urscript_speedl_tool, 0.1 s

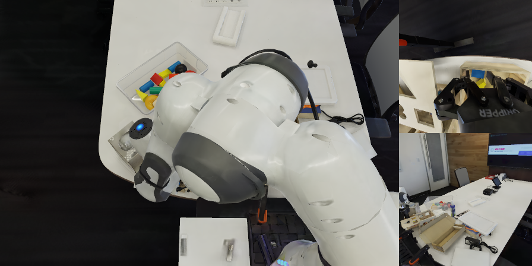R -75 970 297, 20 97 -11, -95 22 21, 50. Camera 1008, 1 89 45, 100 -1 0

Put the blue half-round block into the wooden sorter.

speedl(in_tool([-0.002, 0.003, 0.029, 0.00, 0.00, 0.00]), a=5)
rq_move(112)
